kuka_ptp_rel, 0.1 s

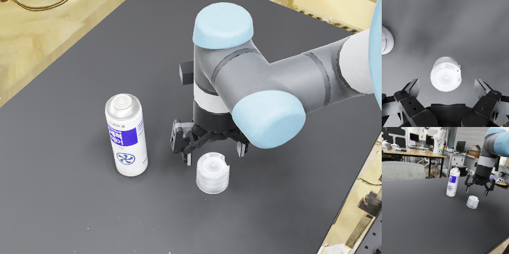R joints -208 -79 131 -142 -90 12, 436 -81 82, 0 0 -100, -65 -76 0, 85. Camera 157 344 800, 38 -49 -78, -79 -61 0

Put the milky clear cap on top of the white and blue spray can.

PTP_REL {A1 0.04, A2 1.73, A3 0.32, A4 -2.05, A5 0.00, A6 0.04}
